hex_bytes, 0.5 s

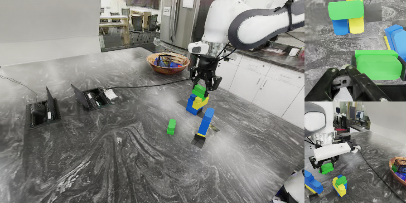R 227 335 558, -1 100 -2, 57 -1 -82, 63. Camera 497, 2 58 82, 100 -4 0

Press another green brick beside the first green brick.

8DE71690980A80C71CBF8
